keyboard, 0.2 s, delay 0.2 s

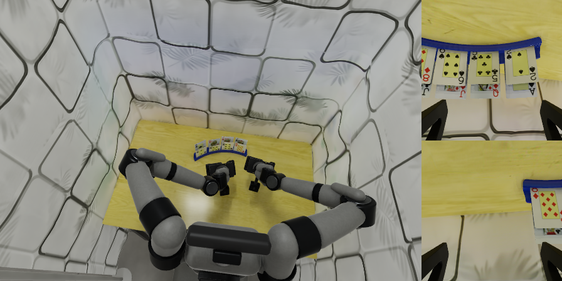R 253 1059 483, 17 78 60, -96 0 28, 79. L 62 1051 465, -12 76 63, -98 -1 -18, 80. Camera 1210, 2 87 50, 100 -3 0

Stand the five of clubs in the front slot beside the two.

esc
